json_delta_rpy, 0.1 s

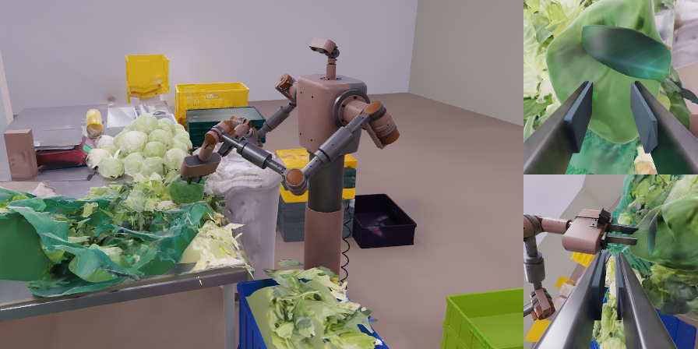R 470 -70 245, 67 72 -18, 35 -52 -77, 8. L 612 33 170, 13 -63 -76, -98 -19 -1, 31. Camera 942 1740 825, -32 -88 -34, -94 34 0

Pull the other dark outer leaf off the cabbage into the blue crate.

{"right": {"position": {"x": 8.6, "y": -2.4, "z": -6.0}, "rotation": {"roll": 1.2, "pitch": 0.6, "yaw": -2.4}}}
